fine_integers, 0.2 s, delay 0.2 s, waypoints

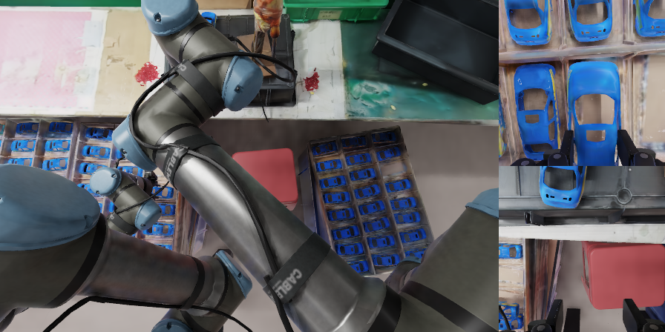R 559 177 178, 0 -1 -100, 5 -100 1, 56. L 353 437 -140, 0 0 -100, 100 -7 0, 42. Camera 292 58 758, 18 2 -98, 1 -100 -2
55857,17676,17781,31308,736,-23,5555,35305,43702,-14028,-22936,-21430,44,4212

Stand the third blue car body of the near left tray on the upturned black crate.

53322,5111,17539,31334,1968,-30,5591,40592,42215,-3273,-25444,-18454,35,206
